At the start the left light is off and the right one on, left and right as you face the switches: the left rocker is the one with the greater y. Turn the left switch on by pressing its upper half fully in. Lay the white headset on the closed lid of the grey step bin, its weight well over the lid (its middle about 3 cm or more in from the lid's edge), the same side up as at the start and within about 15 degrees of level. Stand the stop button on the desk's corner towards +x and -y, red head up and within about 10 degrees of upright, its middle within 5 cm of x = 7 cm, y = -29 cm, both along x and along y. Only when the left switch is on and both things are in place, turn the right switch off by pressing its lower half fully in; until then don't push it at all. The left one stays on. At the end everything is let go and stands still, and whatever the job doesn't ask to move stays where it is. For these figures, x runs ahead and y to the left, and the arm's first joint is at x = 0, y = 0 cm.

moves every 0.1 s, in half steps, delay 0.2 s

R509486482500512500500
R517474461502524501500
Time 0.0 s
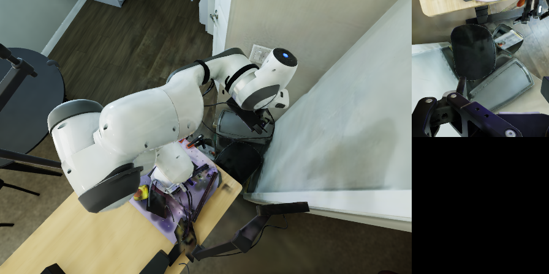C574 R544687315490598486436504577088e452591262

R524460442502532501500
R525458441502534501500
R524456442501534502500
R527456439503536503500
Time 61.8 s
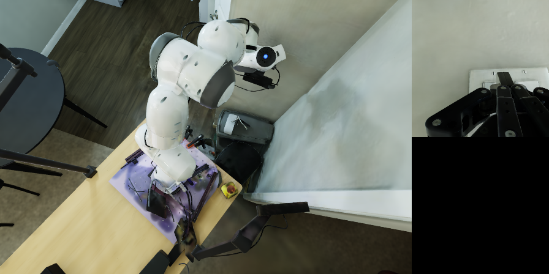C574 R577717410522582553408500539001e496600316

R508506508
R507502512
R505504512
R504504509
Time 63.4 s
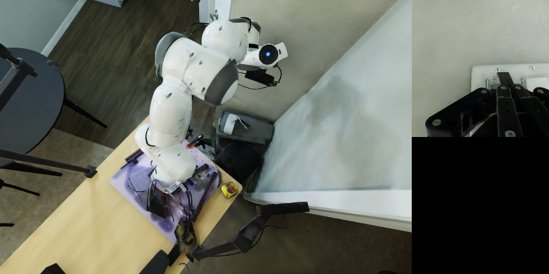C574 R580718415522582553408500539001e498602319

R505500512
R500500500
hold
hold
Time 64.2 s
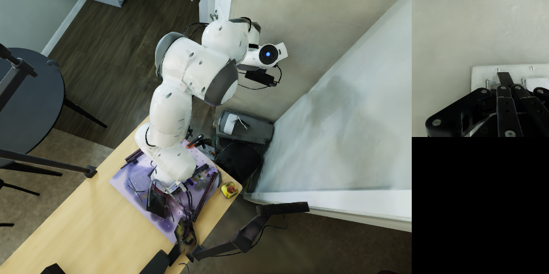C574 R580718414522582553408500539001e498602319

R467436441
R461418439499500502540
R464420442498500501540
R480458467498500501540
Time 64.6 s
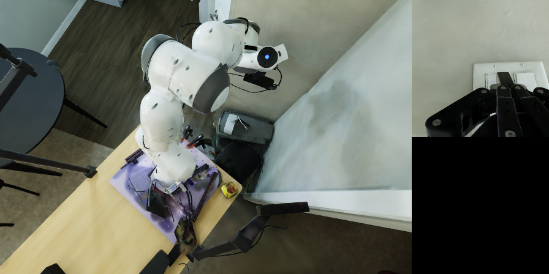C574 R576708404523581553408500539002e492595310

R493490490499500502540
R503512503500500500540
R505504505500500500540
R499498504500500500540
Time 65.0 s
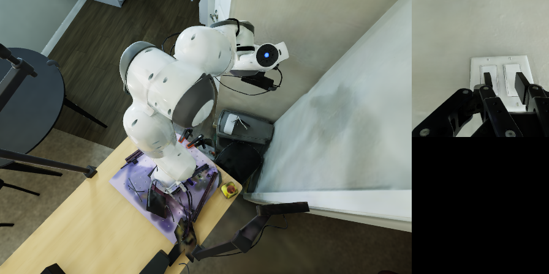C574 R572700398522582553408500539038e484590300

R498498501500500500536
R501500498500500500527
R501500498500500500517
R500500500500500500508
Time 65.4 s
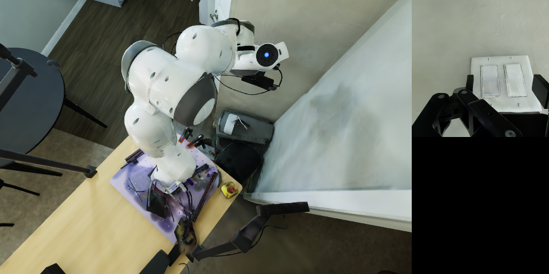C574 R572701399522582553408500539076e484591301

hold
hold
hold
hold
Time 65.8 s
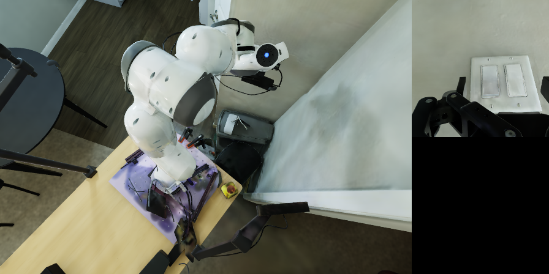C574 R572701399522582553408500539088e484591301

hold
hold
hold
hold
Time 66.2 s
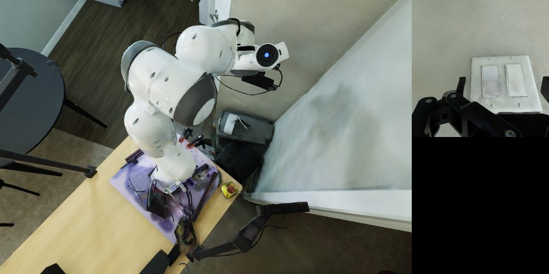C574 R572701399522582553408500539088e484591301

hold
hold
hold
hold
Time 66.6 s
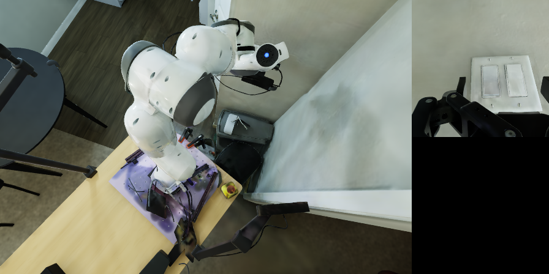C574 R572701399522582553408500539088e484591301

hold
hold
hold
hold
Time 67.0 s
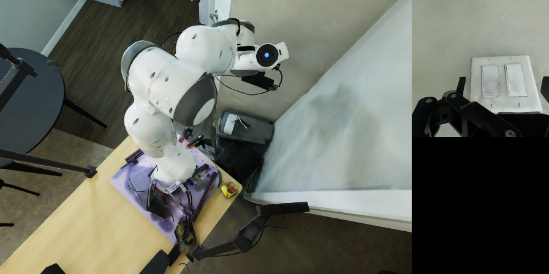C574 R572700399522582553408500539088e484591301

done
